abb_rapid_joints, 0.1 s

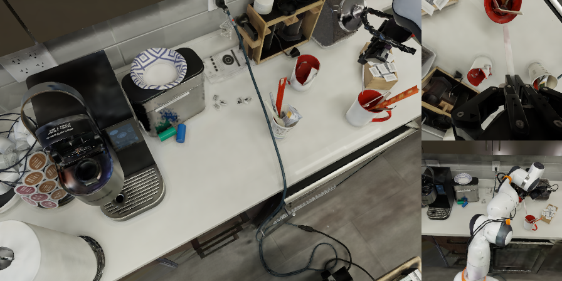R joints -7 20 -24 -79 20 105 -77, 645 -275 287, 19 10 -98, -66 75 -5, 10. Camera 334 342 902, 39 -19 -90, -43 -90 0
MoveAbsJ [-7.3,20.3,-24.5,-79.3,20.2,105.1,-77.1], vmax, fine, tool0;
g_MoveTo 9.7;

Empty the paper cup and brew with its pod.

MoveAbsJ [-1.4,11.6,-23.6,-90.4,11.8,110.7,-78.1], vmax, fine, tool0;
g_MoveTo 0.4;
